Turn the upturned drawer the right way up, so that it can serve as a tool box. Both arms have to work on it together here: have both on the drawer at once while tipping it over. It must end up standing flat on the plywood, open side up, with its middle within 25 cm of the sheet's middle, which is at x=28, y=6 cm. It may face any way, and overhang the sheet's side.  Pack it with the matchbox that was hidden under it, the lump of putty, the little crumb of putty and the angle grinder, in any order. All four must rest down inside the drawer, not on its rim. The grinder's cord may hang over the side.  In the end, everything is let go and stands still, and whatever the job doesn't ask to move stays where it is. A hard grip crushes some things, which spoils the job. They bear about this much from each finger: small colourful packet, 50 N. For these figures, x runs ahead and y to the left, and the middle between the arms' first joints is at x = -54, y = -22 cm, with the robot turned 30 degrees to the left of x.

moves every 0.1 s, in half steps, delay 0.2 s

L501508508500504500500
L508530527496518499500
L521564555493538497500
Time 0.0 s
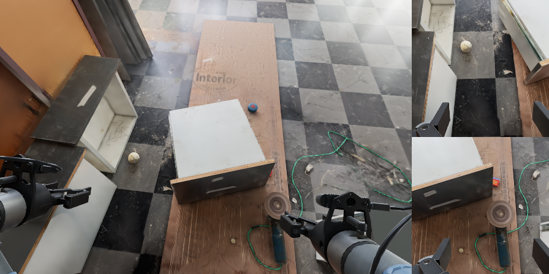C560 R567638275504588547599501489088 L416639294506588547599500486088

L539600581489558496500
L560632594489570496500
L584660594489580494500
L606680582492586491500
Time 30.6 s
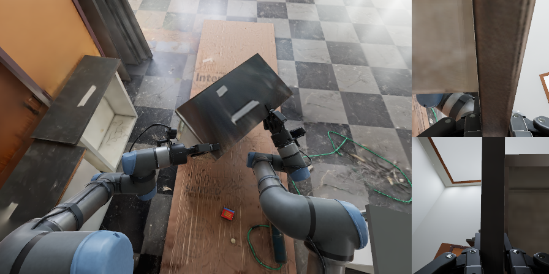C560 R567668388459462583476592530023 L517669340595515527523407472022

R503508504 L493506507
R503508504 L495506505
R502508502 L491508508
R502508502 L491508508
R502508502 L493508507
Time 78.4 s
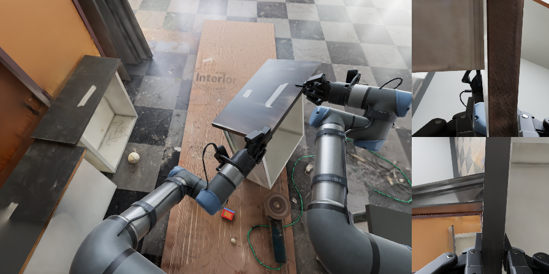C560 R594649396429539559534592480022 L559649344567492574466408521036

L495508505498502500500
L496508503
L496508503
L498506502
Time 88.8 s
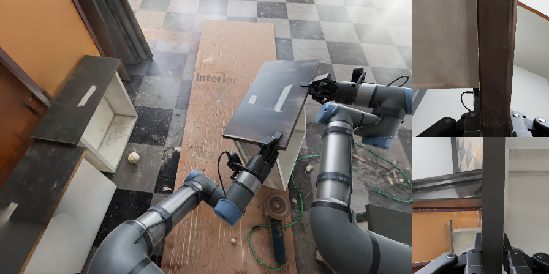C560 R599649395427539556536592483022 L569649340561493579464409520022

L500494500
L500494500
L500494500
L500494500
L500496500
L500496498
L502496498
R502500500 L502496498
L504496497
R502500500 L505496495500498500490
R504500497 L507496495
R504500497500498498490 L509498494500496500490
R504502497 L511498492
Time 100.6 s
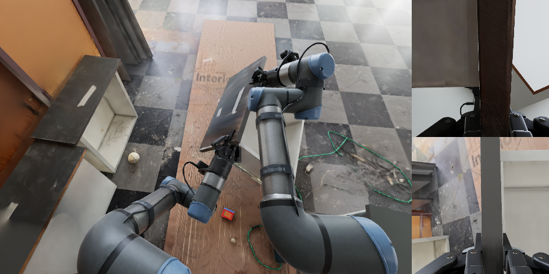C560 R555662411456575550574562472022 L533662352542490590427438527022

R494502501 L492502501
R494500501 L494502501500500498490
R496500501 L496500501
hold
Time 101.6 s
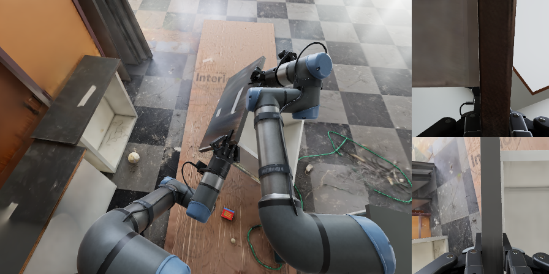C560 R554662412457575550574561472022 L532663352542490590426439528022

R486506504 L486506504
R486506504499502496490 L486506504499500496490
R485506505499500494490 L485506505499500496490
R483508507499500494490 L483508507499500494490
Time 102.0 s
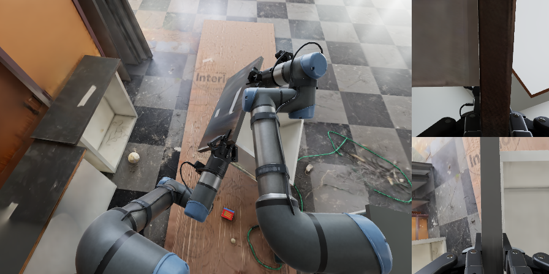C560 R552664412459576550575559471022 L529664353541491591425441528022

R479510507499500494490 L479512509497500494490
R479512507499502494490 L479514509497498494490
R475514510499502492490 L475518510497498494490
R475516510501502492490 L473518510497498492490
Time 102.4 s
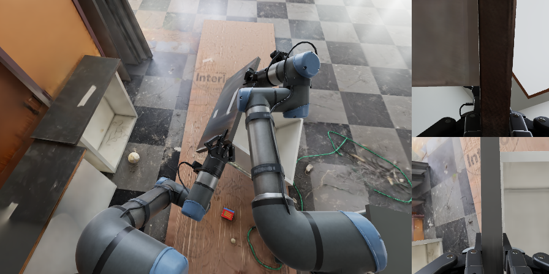C560 R549666414463578550577556470022 L526666355541490591422444529022

R473518510501500492490 L473520510497500492490
R475516510501500492490 L475520510495500493490
R477516510499500492490 L475520510495500493490
R475518510499502492490 L473520510495500493490
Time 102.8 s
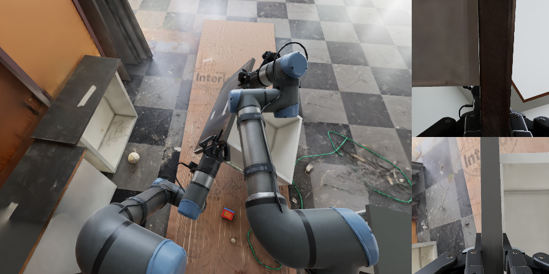C560 R544669415467580550580552470022 L522669356540490591420448530022

R475518510499502492490 L473522510497500492490
R477518510499502492490 L475522510497500494490
R477520510499500492490 L475520510497498494490
R477520510499500492490 L477522510497498494490
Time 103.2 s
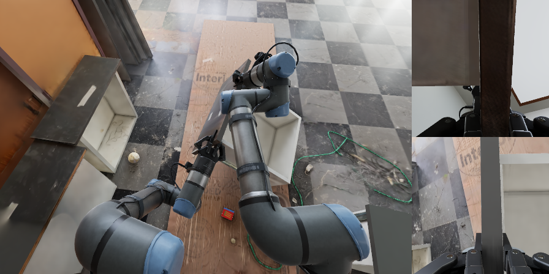C560 R540672417471582550582548469022 L517672358540491591418452531022

R477520510499502492490 L475522510497500492490
R477520510499502492490 L475522510497500492490
R477520508499502492490 L477522508495500493490
R477520510499500492490 L477522508495498493490
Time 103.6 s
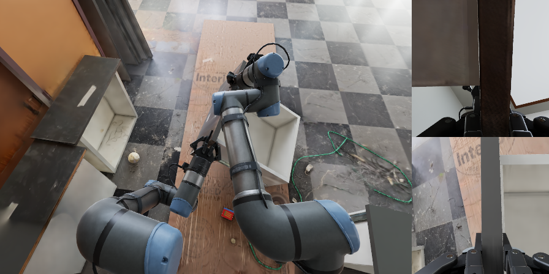C560 R536675419475583549584544468022 L513676360539491592416456531022

R477522510499500492490 L477524508497500492490
R477522510499500492490 L477524510497500492490
R479520509501502492490 L477524510497500494490
R479520509499502492490 L479522509495500495490
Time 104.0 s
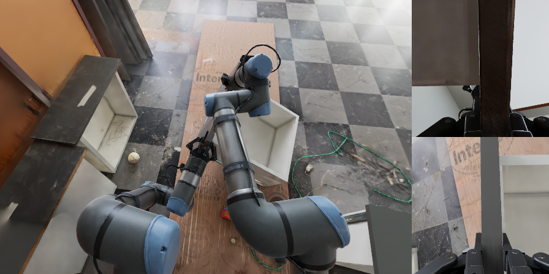C560 R531679420480585549586539467022 L509680361538491592414461532022

R479522509499500492490 L477524508497500492490
R479524507499500492490 L479526507497500492490
R479524507499500492490 L479526507497500492490
R481522509499502492490 L479524509497500494490
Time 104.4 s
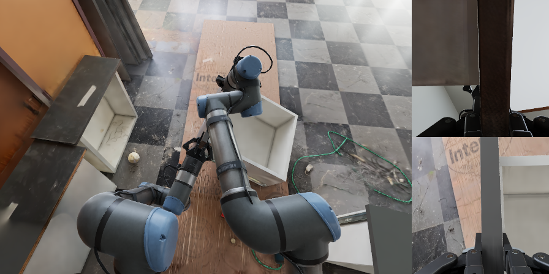C560 R528683422484586548588535467022 L505684363538492592412465533022

R481524509497500492490 L479526509497500492490
R481524509499500492490 L479526507497500492490
R483524509499500492490 L481526507497500492490
R483522509499500492490 L481524507497500492490
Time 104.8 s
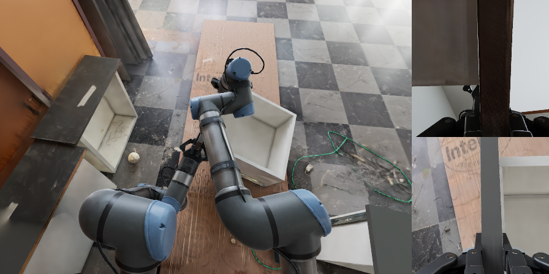C560 R524688423488587547589530466022 L501688364537492592411470534022

R483524509499500492490 L481526507497500492490
R483524509499500492490 L481526509497500492490
R485524508498502490490 L481526509497500494490
R485524508496502490490 L481526509497500494490
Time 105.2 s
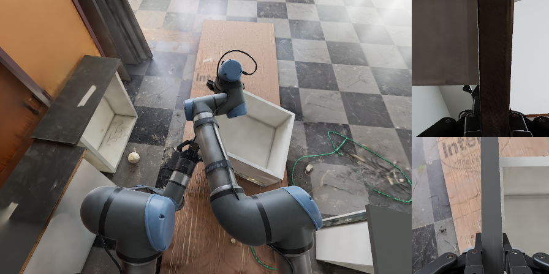C560 R520692425492588546591526466022 L498693365537492593409475534022

R485524506497500492490 L483526507497500492490
R485524506497500492490 L483526507497500492490
R485524506497500492490 L483526507497500492490
R485526508497500492490 L481528507497500492490
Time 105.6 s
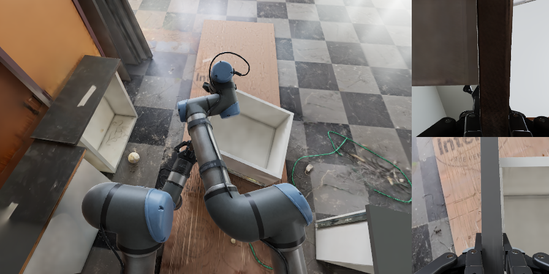C560 R517697426497589545592520465022 L495698367537492593408480535022

R485526508499500492490 L483528507499500492490
R485526508499500492490 L483528507499500492490
R487524506499502492490 L485526506499500494490
R489524506497500492490 L485526506497500494490
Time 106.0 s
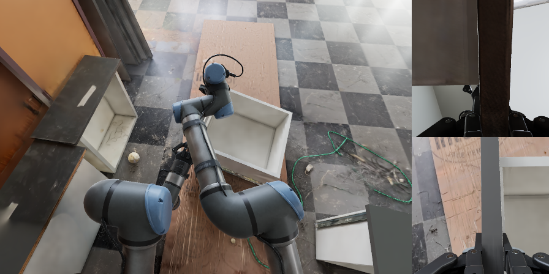C560 R514702427501590543592515465022 L491703368536492593408485535022

R493516505 L490518504
R493516505 L490516504497500494490
R495514505499500496490 L490516504
R493516505499502494490 L490518504499500494490
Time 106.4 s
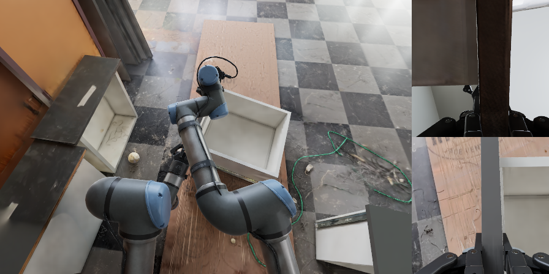C560 R511706428505591542593511465022 L489707369536492593407489535022

R496508503 L494510503
R498508502 L494510503
R498508502499500496490 L494510503500500498490
R495512505 L492514503497500496490
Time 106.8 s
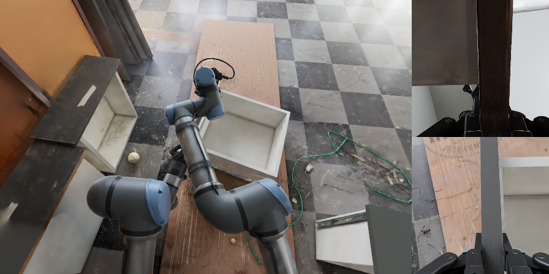C560 R510708429507591541593509464022 L488709369536492593407491535022

R496512503 L492514503
R498506502 L494508503
R498506502500500498490 L496508503500500498490
R498506502 L496508503
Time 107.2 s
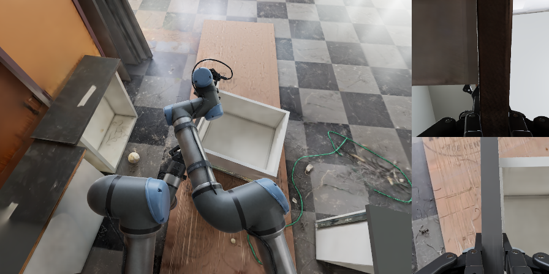C560 R509710429508591541593507464022 L487711370536492593407493535022

R498508502499500496490 L494510503499500496490
R498506502 L494508501
R498506502 L494508501
R498504502500500498490 L496506501
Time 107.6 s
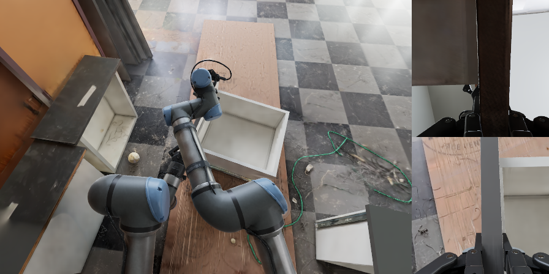C560 R508712429509591540593506464022 L486713370536492593407494535022

L496504503
R502502502 L498504502500500498490
R500502502500500498490 L498504500
R500504502 L496506501
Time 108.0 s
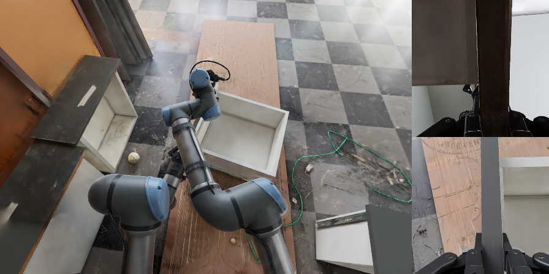C560 R507713430510591540593505464022 L485714370536492593407495535022

R500504502 L496506501
R500502502500500498490 L496504501
R500504502 L496506503500498498490
L496504503
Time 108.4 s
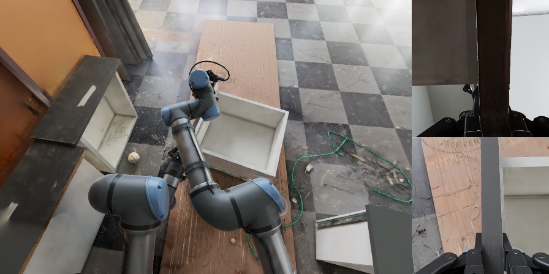C560 R507714430511591540593504465022 L485715370536492593407496536022

R500502502 L496504503
R500504502500500498490 L496506501
R498504502 L496508501500500498490
R500504502 L496506501
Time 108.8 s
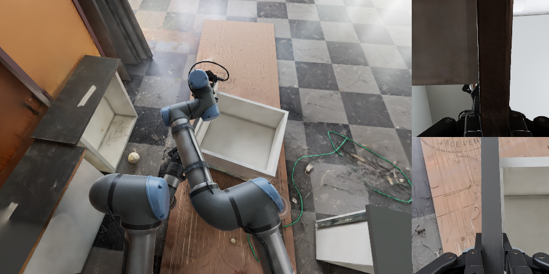C560 R507714430511591539593504465022 L485715371535492593406497535022

L498506500
L498506500
L498506500
L498506500
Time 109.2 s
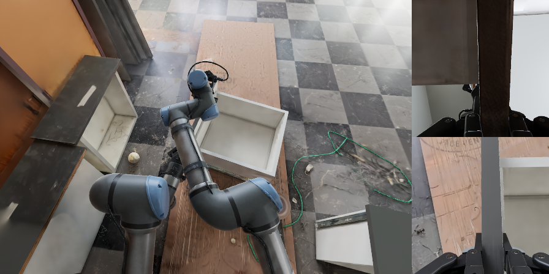C560 R507715430512591539593503465022 L485715371535491593406497535022

L498506500
L498506500
L498506500
L498506500
R500502500500500498539 L498506500498500500539
R500500500500500498539 L498504500498500500539
R500500500500500498539 L498504500498500500539
R502504500500500498527 L498504500498500500529
R500484498500500500514 L498476500498500500516
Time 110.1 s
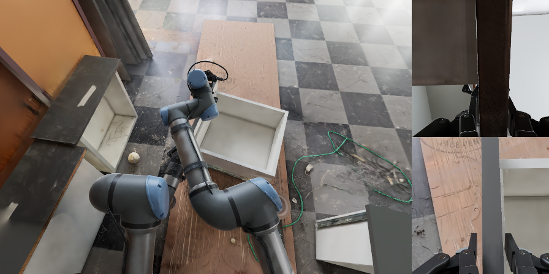C560 R507714430512591539593503465040 L484716371535491593406497535038

R499462496 L500450500
R501428484500500500490 L500410500
R506404475500500500490 L500394500
R520400446500500500491 L500386500
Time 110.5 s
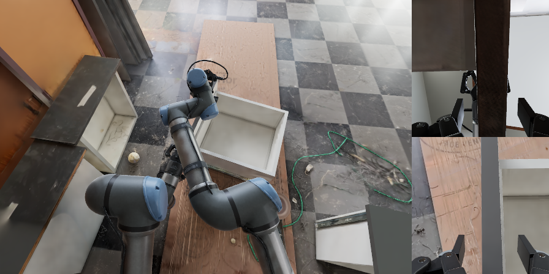C560 R507710429513591539593502465061 L484708371535492593406498535061

R529410428 L500394500
R540414408 L500402500
R542416408 L502406500
R543422402 L502410500
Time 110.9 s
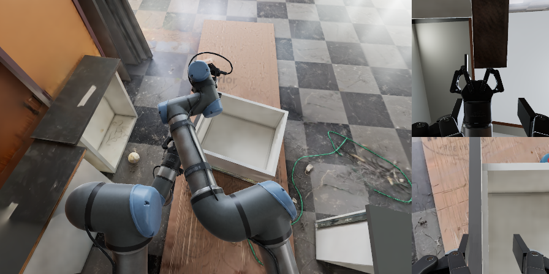C560 R510696420513591539593502465051 L484691371535492593406498535061

R543420404 L500410500
R543422402 L500412498
R545422402 L500410498
R545424402 L500412498
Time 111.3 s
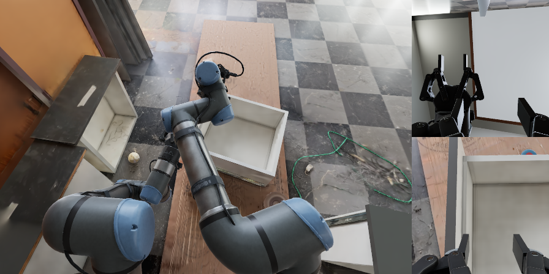C560 R518682402513591539593502465051 L484674371535492593406498535061

R545424402 L500412500
R545424402 L500412500
R545424400 L500410500
R545426402 L500410500
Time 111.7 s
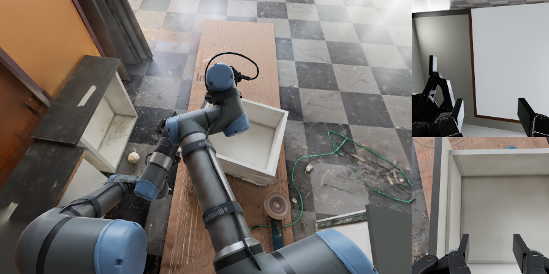C560 R526669384513591539593502465051 L484658371535493593406498535061

R543428402 L500412500
R539438413 L500422500
R532446424 L502434500
R519468456 L500462500
